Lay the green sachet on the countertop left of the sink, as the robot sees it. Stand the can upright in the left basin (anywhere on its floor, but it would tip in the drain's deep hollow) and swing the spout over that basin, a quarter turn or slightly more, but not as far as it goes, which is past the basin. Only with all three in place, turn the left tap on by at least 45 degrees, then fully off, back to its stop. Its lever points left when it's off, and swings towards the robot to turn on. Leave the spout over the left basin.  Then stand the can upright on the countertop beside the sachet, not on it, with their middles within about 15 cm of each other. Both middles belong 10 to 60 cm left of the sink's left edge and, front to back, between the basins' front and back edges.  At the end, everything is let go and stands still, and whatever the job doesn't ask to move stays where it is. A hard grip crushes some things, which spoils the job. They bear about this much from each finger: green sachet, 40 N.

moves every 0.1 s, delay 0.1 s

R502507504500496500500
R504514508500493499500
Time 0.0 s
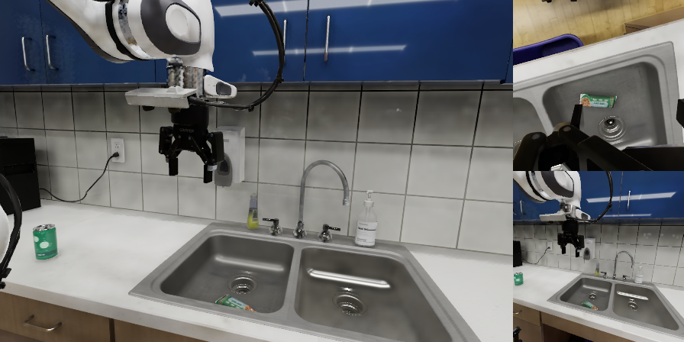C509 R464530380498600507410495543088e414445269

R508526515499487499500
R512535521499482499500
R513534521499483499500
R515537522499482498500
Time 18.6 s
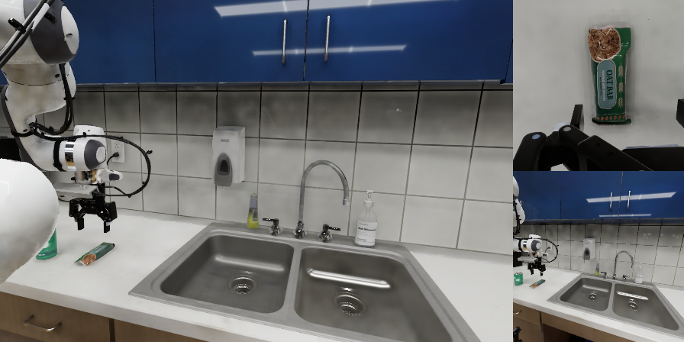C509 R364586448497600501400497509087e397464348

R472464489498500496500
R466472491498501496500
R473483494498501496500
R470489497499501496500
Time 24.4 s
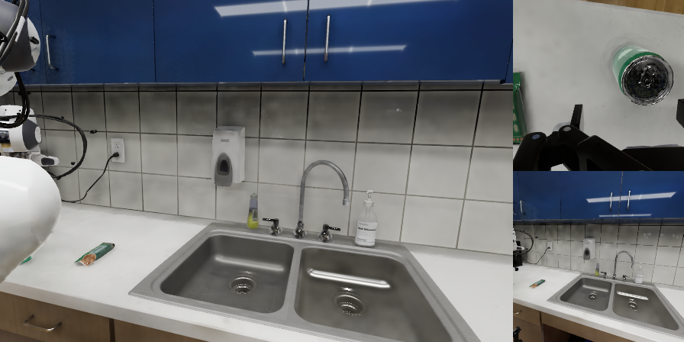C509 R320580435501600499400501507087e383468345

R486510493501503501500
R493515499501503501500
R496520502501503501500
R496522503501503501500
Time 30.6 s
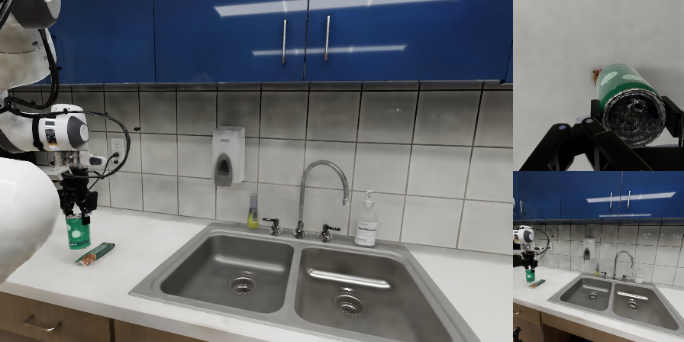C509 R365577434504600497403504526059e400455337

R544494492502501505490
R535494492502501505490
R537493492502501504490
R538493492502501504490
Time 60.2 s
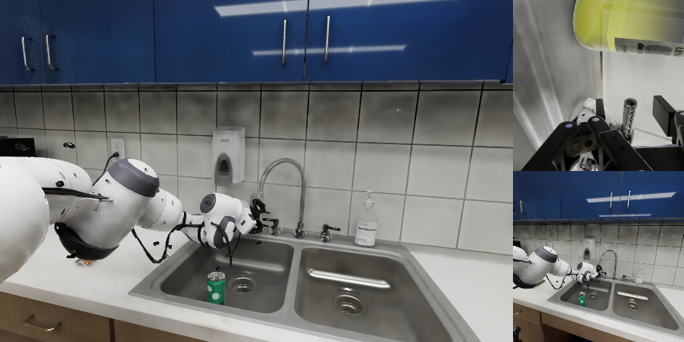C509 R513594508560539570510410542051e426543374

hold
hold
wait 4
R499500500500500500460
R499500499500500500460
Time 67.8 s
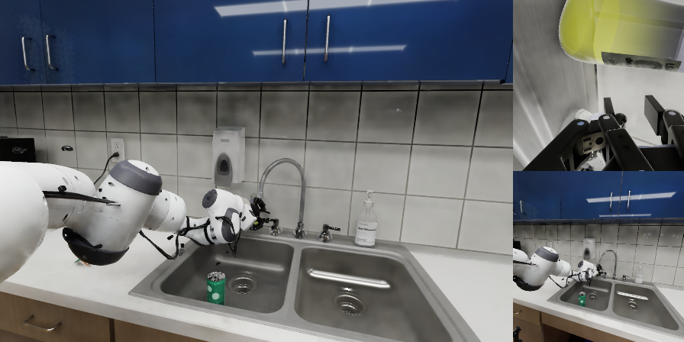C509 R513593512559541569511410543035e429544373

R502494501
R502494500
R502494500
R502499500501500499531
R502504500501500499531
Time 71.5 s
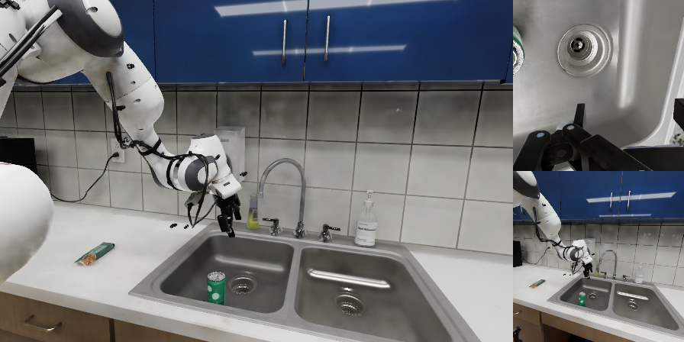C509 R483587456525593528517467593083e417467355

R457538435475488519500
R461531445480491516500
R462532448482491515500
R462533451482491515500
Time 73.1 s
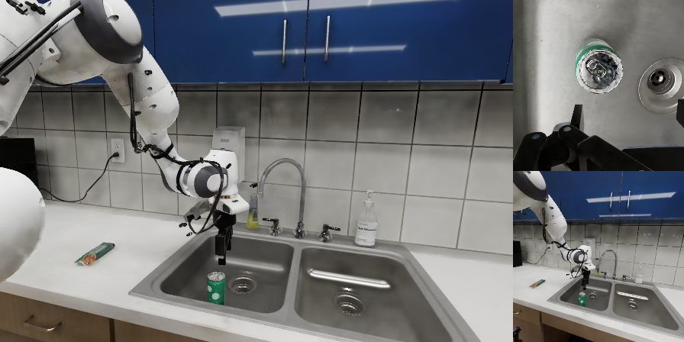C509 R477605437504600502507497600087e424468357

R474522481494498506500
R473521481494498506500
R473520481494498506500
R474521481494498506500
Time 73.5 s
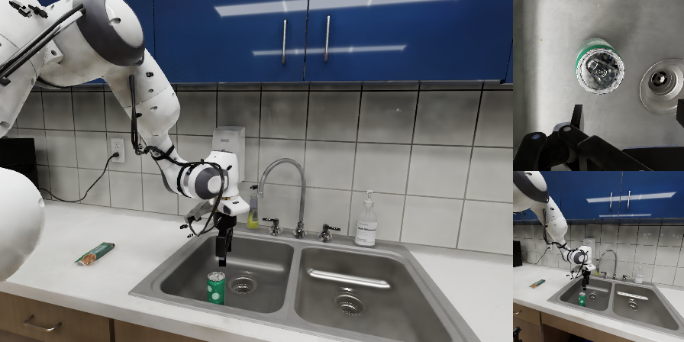C509 R476606437502600501507498600087e424469358

R478518483495499505500
R485512486497499503500
R491505490
R496499494
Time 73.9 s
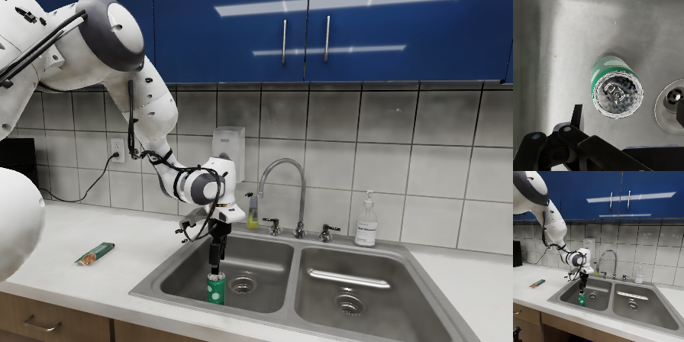C509 R471611433498600497506503600087e423470359

R499496498
R501495499
R501495499
R501495499
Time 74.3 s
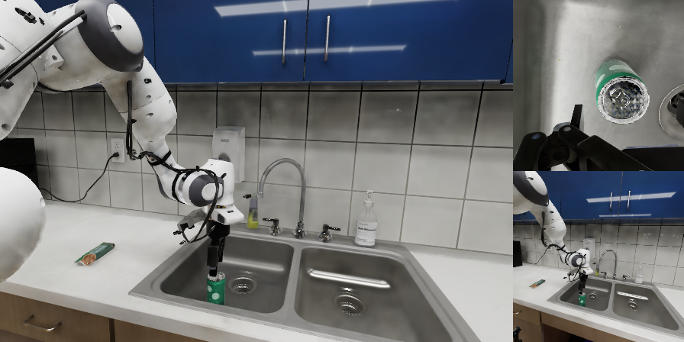C509 R470612433498600497505503600087e423470358

R500496499
R500497499
hold
hold
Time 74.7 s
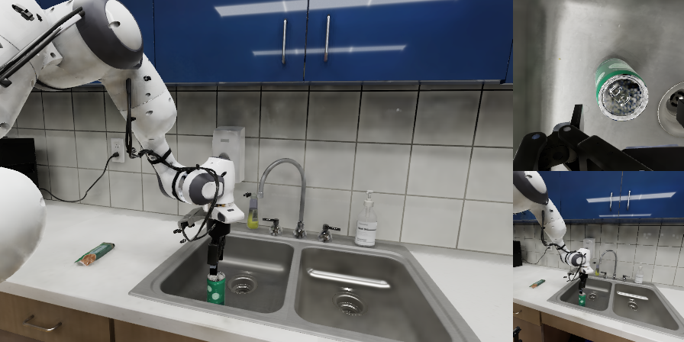C509 R470610432498600498506503600087e423469358

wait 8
R501511501
R501519500
R501525500
R500528501
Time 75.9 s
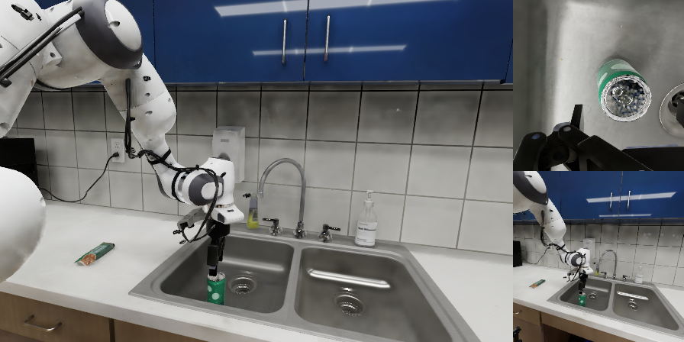C509 R470612431498600497506503600087e423470359

R500527502
R501523504
R502519505
R502517506
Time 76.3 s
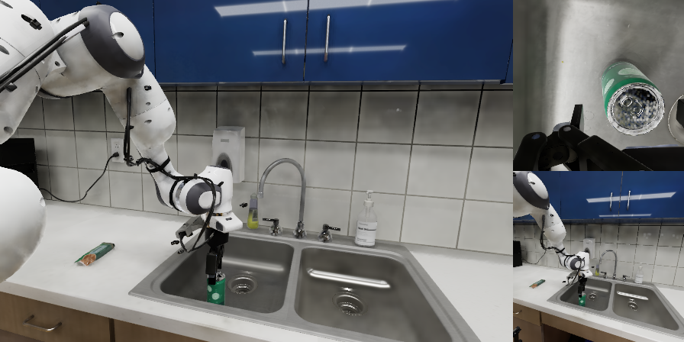C509 R470618430499600496505504600087e423473361

R502516507
R502516508
R502515508
R502513509
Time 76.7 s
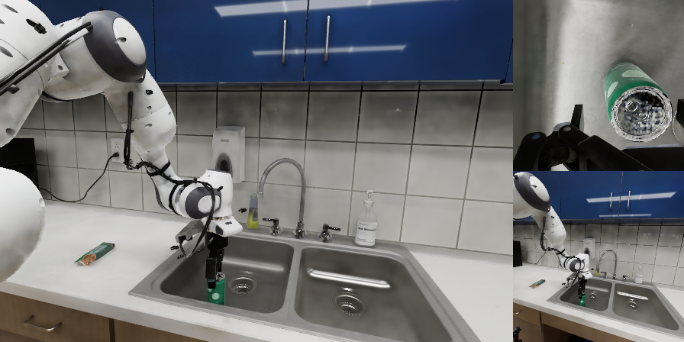C509 R470620429499600496505504600087e423474362

R502510509
R502508510
R502507510
R502507509
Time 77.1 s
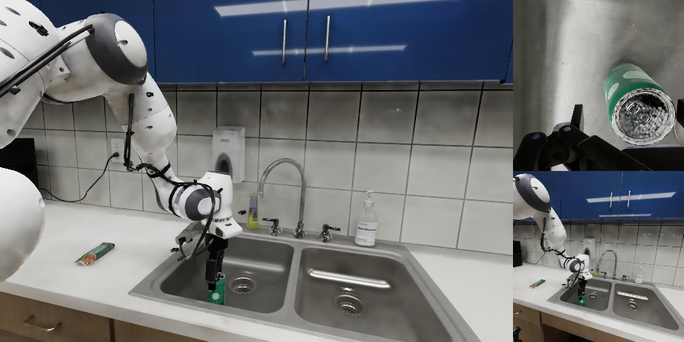C509 R470621430499600497505503600087e423475362

R502507507
R502506505
R501504503
R500501502
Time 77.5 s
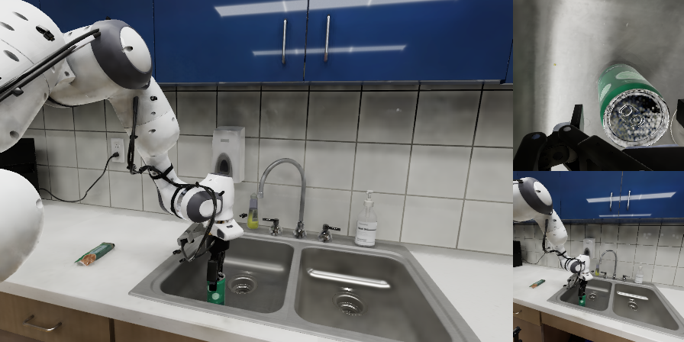C509 R470623432498600497506503600087e424476363

hold
R499498500
R499498499
R499498498
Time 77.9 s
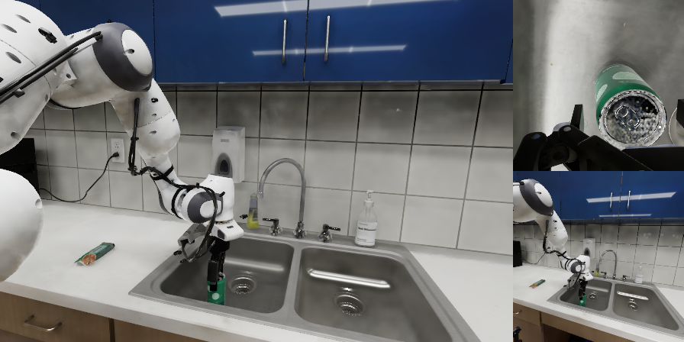C509 R470623432498600498506502600087e425477363

R499498498
R499498498
R499498498
R499498498
R499498498
R499498498
R499498498
R499498498
R499498498
R499499498
R499499498
R499499498
R499499498
hold
R500499499499500500460
R501500500499500500460
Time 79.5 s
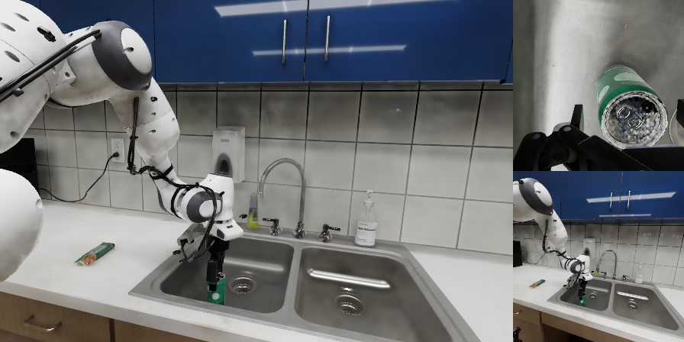C509 R470623432498600498506503600085e424477363

R501500500499500499460
R501500500499500500460
R501500500499500500460
R501501500499500500460
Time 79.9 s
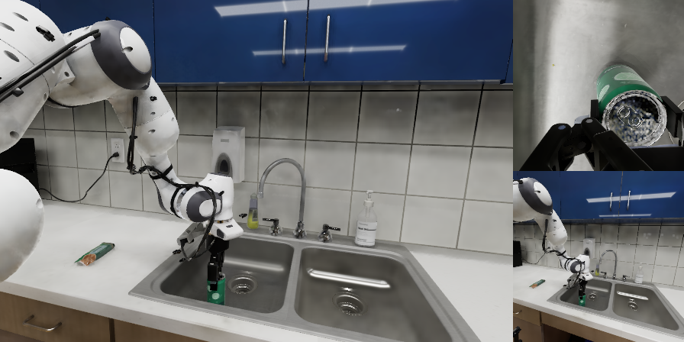C509 R470623432498600498505503600059e424476363

R501501500500500500460
R501501500500500500460
R501490500
R501478500
R501456500
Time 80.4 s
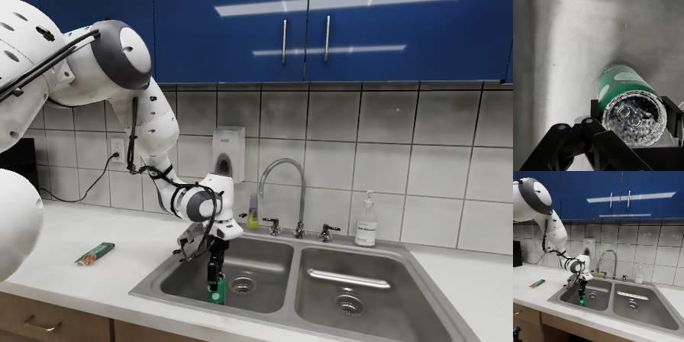C509 R470622432498600497506503600059e424475362

R499435501
R496420500
R493414498
R487419496
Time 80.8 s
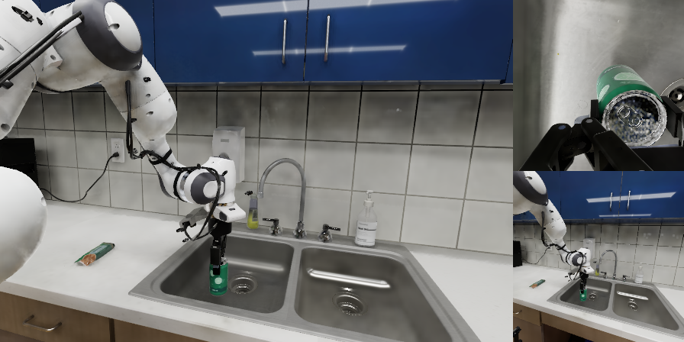C509 R472604433499600497505503600059e422467356

R482426495
R474438497501501500490
R467447498
R459460500
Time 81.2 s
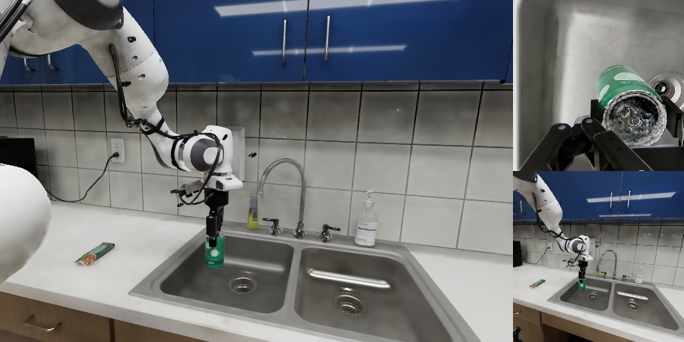C509 R466584433498600497505503600059e420457345

R455469502
R462478502
R462485502
R461489503501501499490
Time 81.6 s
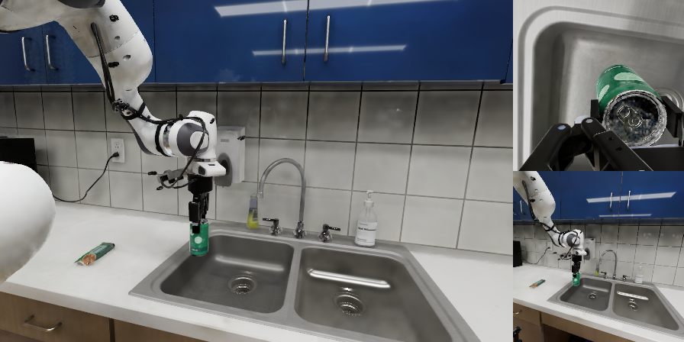C509 R453578434498600497505503600059e417453339

R458491504
R454492506
R451492507
R450493507502500499490
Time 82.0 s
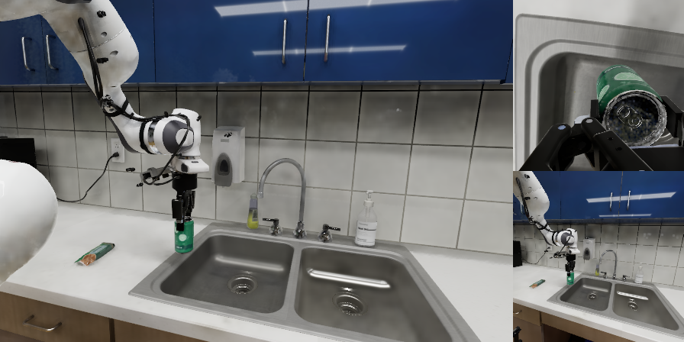C509 R440577435499600497506503600059e414452337

R464493506
R464493506503500499490
R463493507503501499490
R457493509503501499490
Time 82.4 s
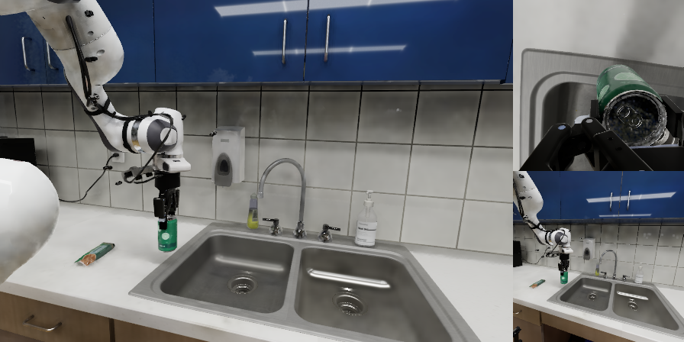C509 R429577436499600496505504600059e411452336

R465494508503501499490
R463494509503500499490
R462494511503500499490
R457494513504500499490
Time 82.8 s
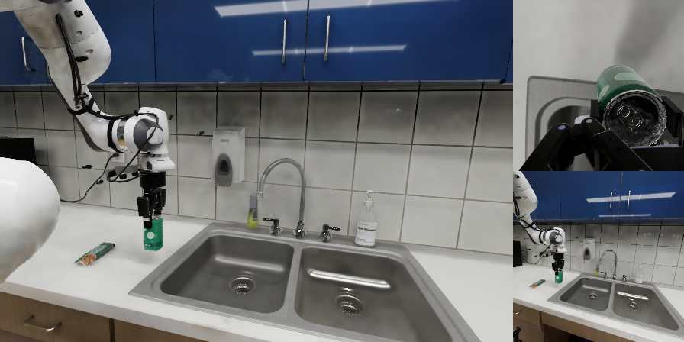C509 R417577436499600496506504600059e408452335

R466493513504500499490
R464494515504500499490
R462495516504501499490
R459497517504501499490
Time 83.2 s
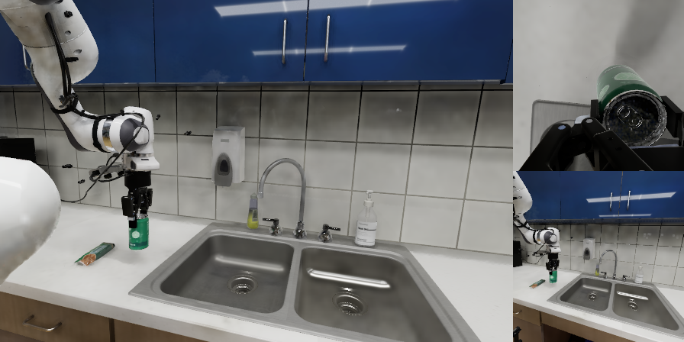C509 R406577436499600497505503600059e406452335

R457506518504501498490
R460514518503500498490
R468519519503500498490e488513517
R479523519503500498490e490515519
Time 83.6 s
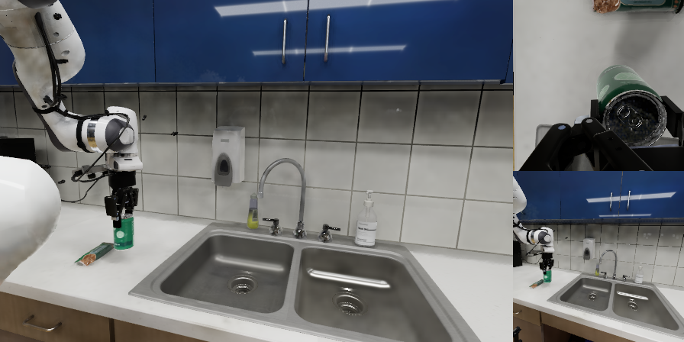C509 R394579436499600497505503600059e403453336

R487523519503501499490
R494520518503501499490
R496517518503501500490
R495513517503501500490
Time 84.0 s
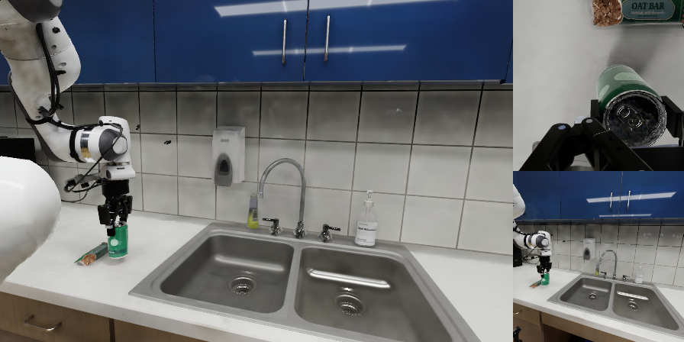C509 R391586437501600497505503600059e400456339

R494511517503501501490
R492510516503501501490
R492510516504501501490
R491510516504501502490
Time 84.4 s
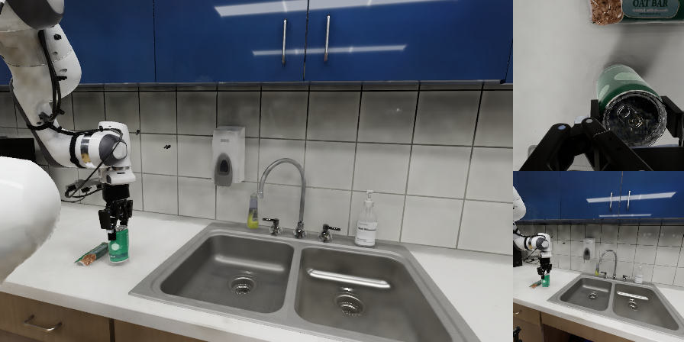C509 R391589437502600497505503600059e399457341

R492508515503502502490
R493506514503502502490
R494503514503502502490
R493501515503501502490
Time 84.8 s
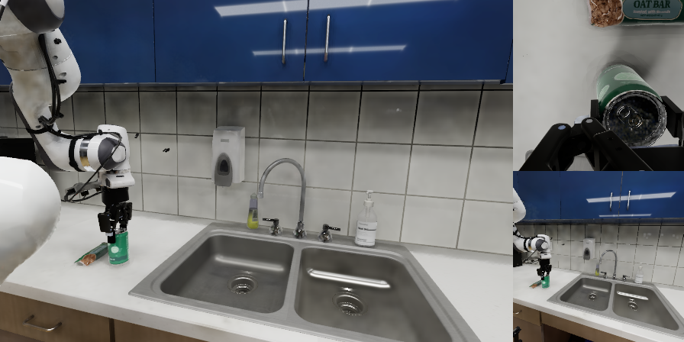C509 R391590437502600497505503600059e399458342

R493501515503501502490
R493501515503501502490
R495501512503501502490
R497502508
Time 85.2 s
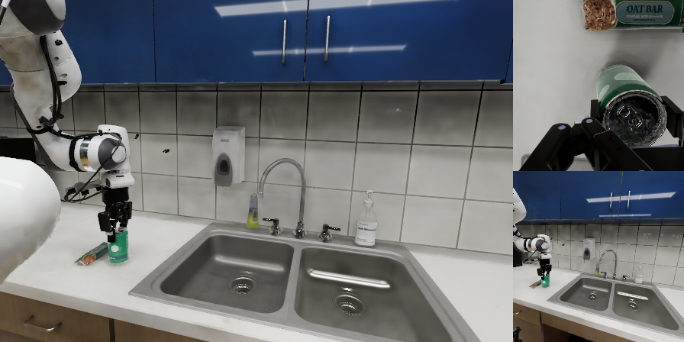C509 R390590440500600499505501600059e399459342

R499501504
hold
hold
hold
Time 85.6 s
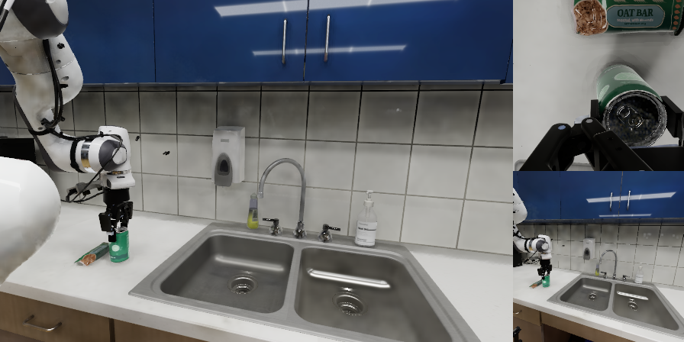C509 R389591441500600500506500600059e399459343

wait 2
R500499499500500500529
R500499499500500500529
R500499499500500500529
R500499498499500500520
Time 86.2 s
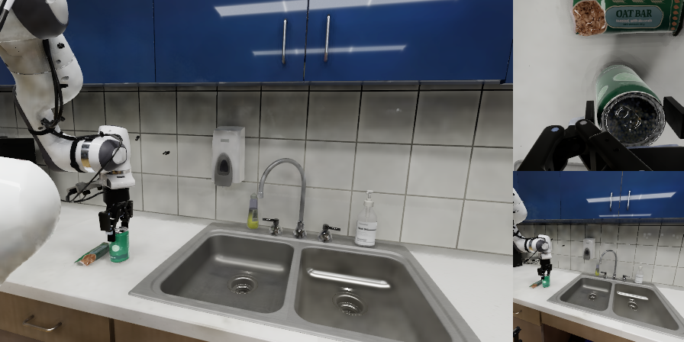C509 R389591442500600500506500600077e399459343

R500488497499500500511
R500476497
R500452494
R500433489
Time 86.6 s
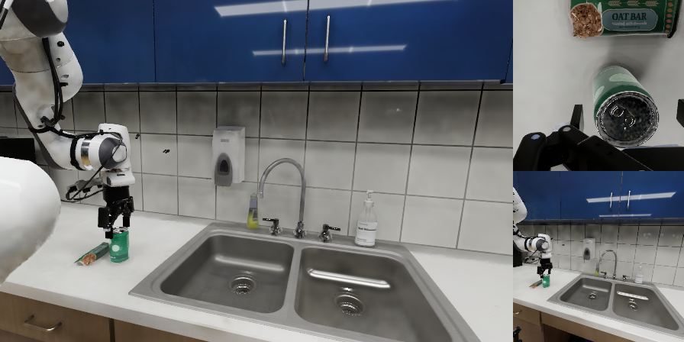C509 R388587443499600501506499600088e400457340

R501420481
R500415473
R501440475498500497500
R503466479498500497500
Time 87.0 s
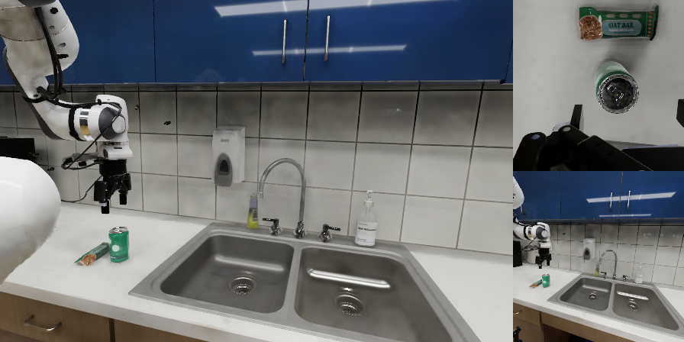C509 R387563440497600502505499600088e405451332

R505491483498500497500
R507505486497501496500
R508508488497501496500
R507506491498501496500
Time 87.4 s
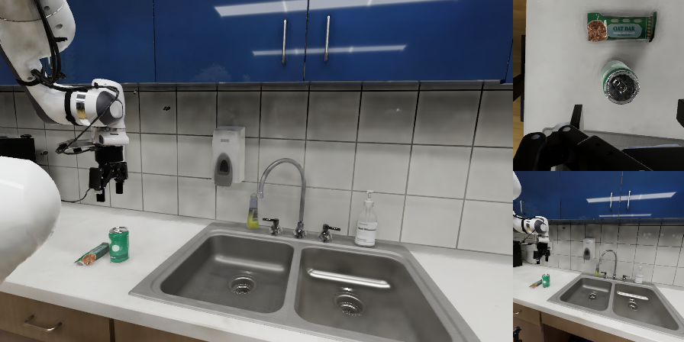C509 R387560438498600501506499600088e407448328

R505504493499500497500
R503501496
R502499498
R501498499
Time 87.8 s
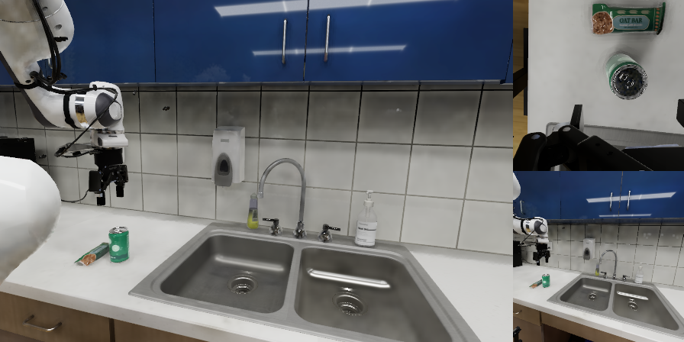C509 R388561436501600500506500600088e407448328

R500498499
R500498499
R499498499
hold
hold
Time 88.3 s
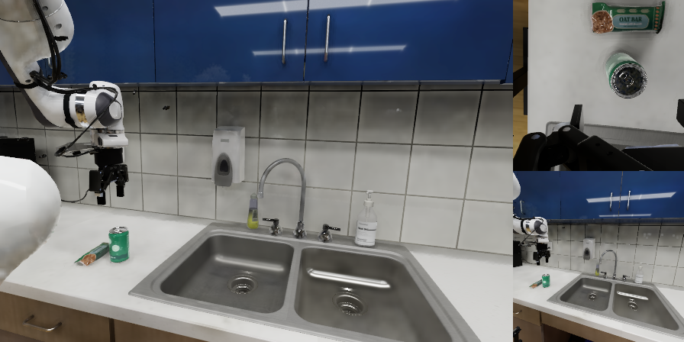C509 R388561436500600500506500600088e407448327

hold
hold
hold
hold
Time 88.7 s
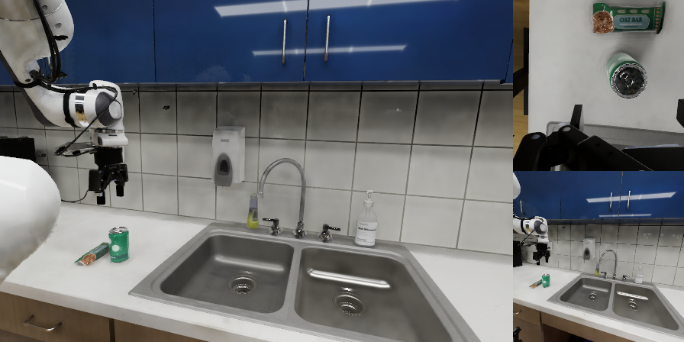C509 R388560436500600500506500600088e407448327

hold
hold
hold
hold
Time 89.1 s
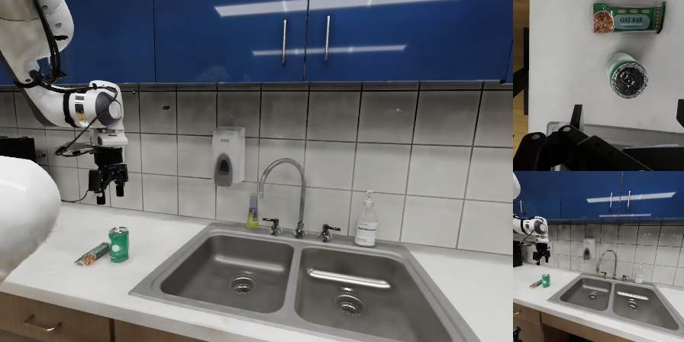C509 R388561436500600500506500600088e407448327

hold
hold
hold
hold
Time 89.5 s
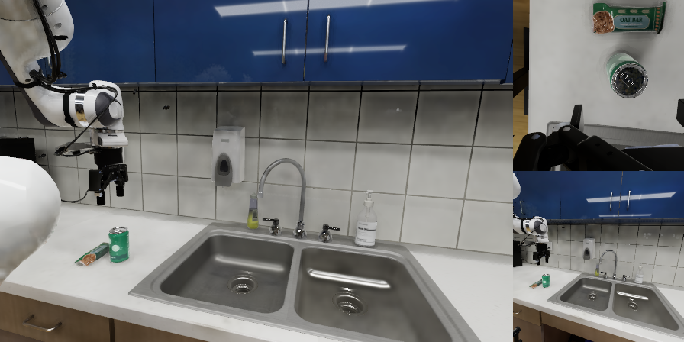C509 R388561436500600500506500600088e407448327

hold
hold
hold
hold
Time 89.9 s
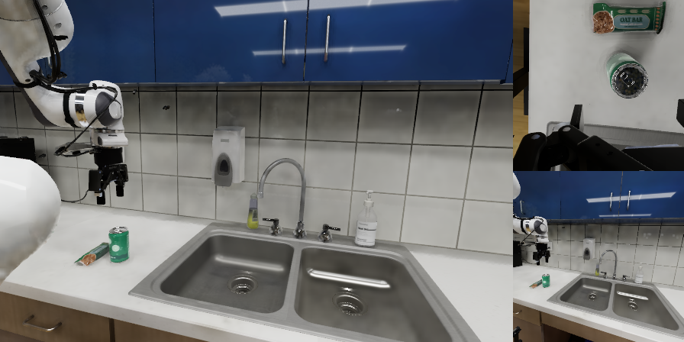C509 R388561436500600500506500600088e407448327

done
